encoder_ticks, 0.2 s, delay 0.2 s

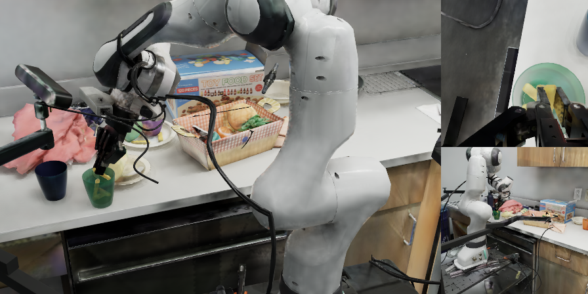R joints 4 9 27 -128 34 139 82, 452 363 299, -12 47 -88, 97 24 0, 13. Camera -766 389 1016, 84 -23 -49, -26 -97 0
2095,2150,2359,596,2437,3624,2982,13

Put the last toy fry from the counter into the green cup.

2105,2185,2359,599,2425,3657,2985,0
